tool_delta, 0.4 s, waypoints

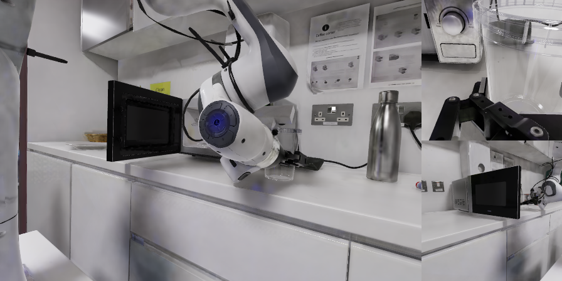R 199 75 592, 55 26 79, 82 -1 -57, 88. Camera 120, 0 4 100, 100 -4 0

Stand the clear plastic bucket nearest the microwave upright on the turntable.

R500500501500500500496
